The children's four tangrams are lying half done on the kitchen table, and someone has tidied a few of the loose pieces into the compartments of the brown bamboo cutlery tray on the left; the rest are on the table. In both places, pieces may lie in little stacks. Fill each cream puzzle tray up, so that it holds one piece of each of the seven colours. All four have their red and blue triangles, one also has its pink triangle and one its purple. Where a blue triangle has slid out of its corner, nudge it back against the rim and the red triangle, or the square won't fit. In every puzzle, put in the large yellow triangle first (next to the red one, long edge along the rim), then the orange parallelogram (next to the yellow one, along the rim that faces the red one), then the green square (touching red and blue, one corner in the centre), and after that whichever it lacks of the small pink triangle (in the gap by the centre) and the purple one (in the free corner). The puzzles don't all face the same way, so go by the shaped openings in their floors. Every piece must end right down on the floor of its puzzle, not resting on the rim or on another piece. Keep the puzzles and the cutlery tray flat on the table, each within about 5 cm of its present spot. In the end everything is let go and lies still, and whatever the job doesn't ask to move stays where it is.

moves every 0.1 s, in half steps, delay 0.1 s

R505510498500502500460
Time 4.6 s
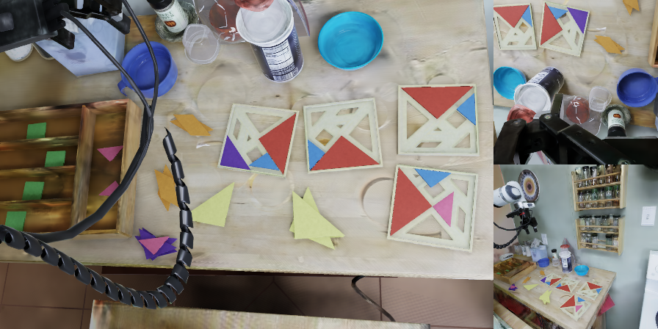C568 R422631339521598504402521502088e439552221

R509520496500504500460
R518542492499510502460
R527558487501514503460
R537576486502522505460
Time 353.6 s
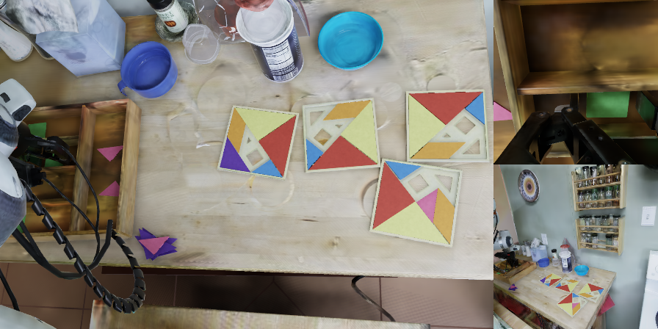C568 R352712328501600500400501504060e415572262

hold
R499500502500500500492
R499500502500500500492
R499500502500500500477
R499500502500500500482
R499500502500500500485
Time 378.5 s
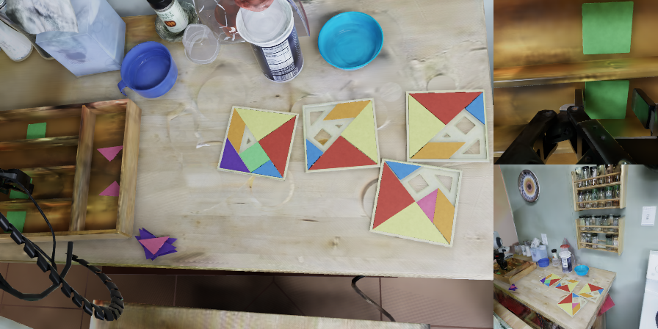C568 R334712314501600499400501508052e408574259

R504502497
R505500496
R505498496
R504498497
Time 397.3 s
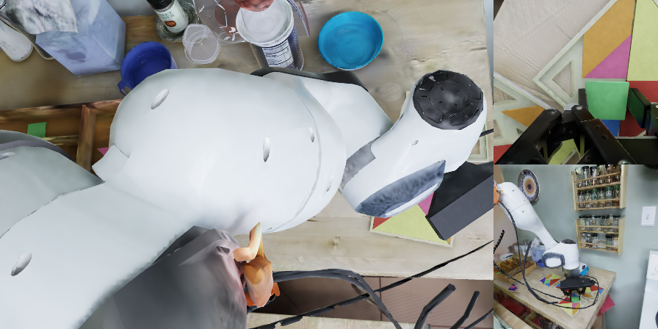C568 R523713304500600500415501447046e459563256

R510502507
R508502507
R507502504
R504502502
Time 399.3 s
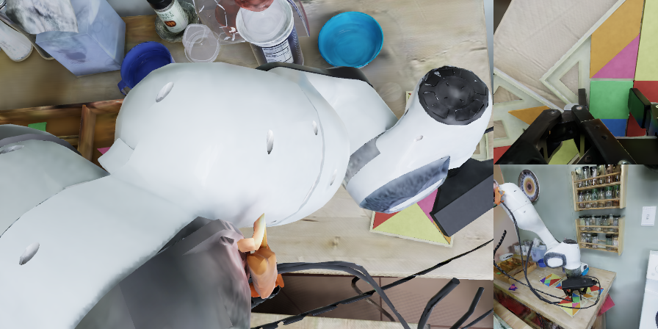C568 R524713305500600500415500447046e460564258

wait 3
R502494501
R502486501
R492476502500502500514
R481468501500502500514
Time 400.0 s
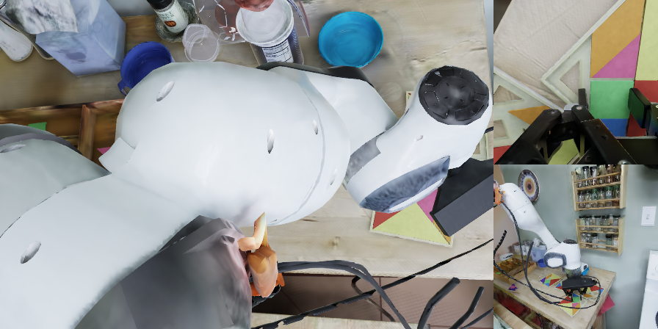C568 R525713305500600500415501447047e460563257

R453464507498502499511
R427464509498506499500
R402468509500508500500
R390474506501508503500
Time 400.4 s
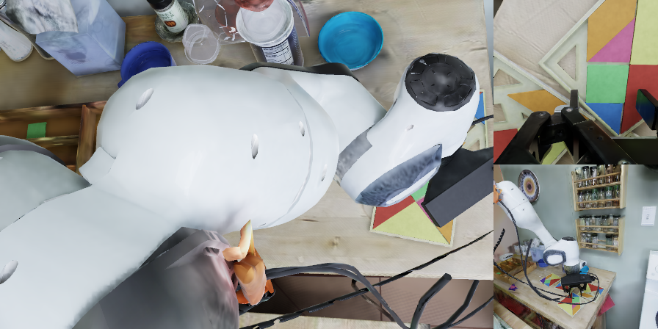C568 R520710308501600500415501447060e458562255

R394476502502508501500
R397476501502510501500
R399476502503510499500
R395478505503512499500
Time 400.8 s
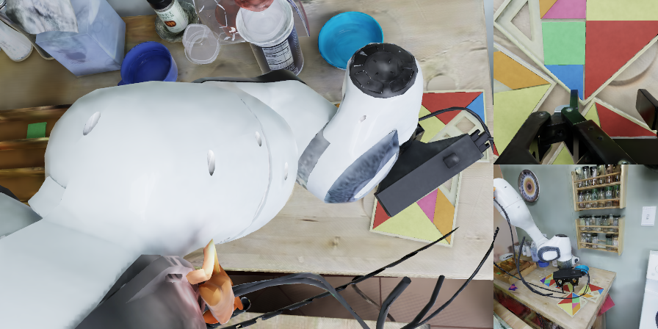C568 R508709311500600499414500448060e455559250

R418480501503510499500
R418482501503510499500
R414482504503510499500
R403482507503512499500
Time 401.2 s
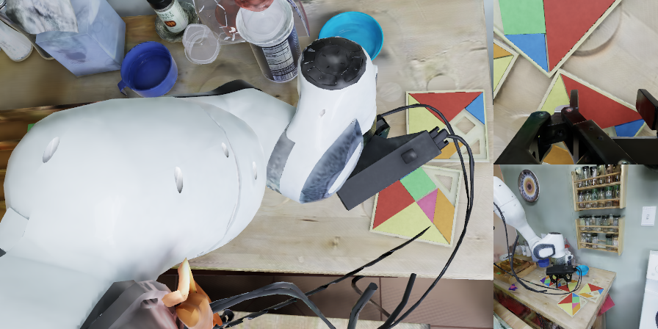C568 R494707313500600498413499451060e453557245

R417484503504510500500
R412484503504510500500
R410484503504510500500
R400484508503512499500
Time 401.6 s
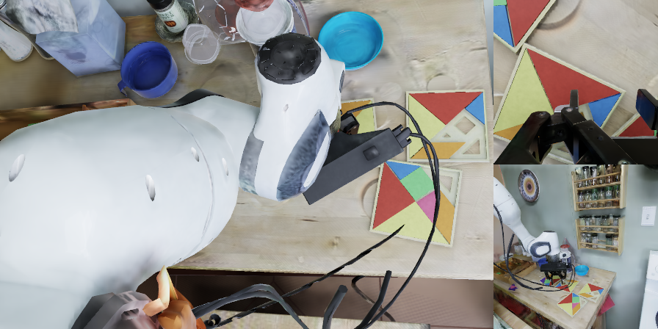C568 R483705315500600499411500455060e451556242

R417486503503510499500
R415486502503510499500
R413486501503510499500
R402484504502512501500
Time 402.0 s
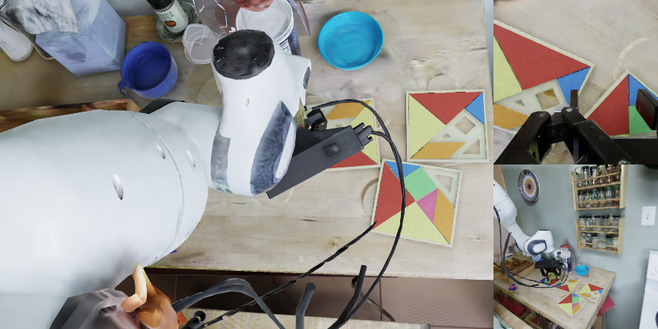C568 R471704318501600499409500458060e450555240

R419484499502510501500
R417484498500510500500
R414484499500512500500
R406484502498514499500
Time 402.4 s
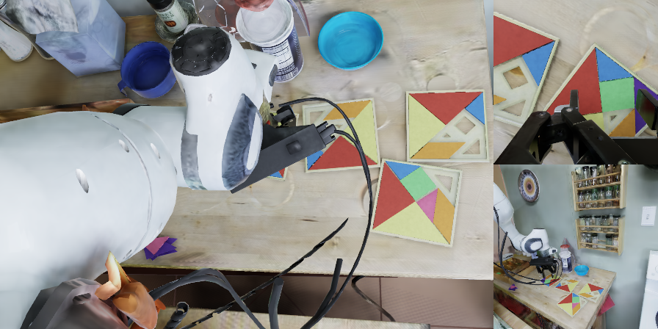C568 R459703321500600500408500461060e448555240

R423486499498510499500
R422484501498510499500
R420484505499512497500
R411482509499514497500
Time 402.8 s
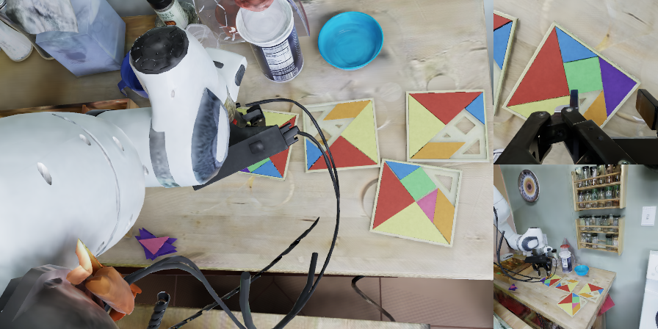C568 R447702322500600500406500465060e446555239

R426484506499512497500
R425486508499512497500
R423488508498512499500
R413488510496514498500
